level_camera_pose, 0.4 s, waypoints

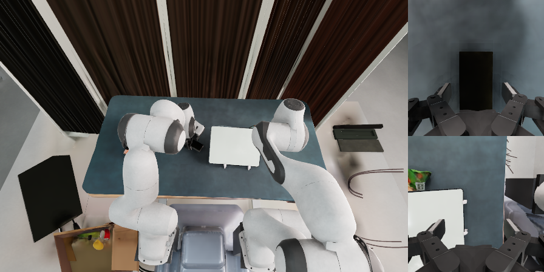R 311 899 472, -1 100 -2, -7 -2 -100, 85. L -44 1178 667, 15 98 -9, -51 -1 -86, 74. Camera 1205, 1 85 52, 100 -2 0
R578725368499600498493498400085 L489795417515598491449499414074

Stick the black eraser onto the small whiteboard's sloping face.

L489796417515598491449499414074
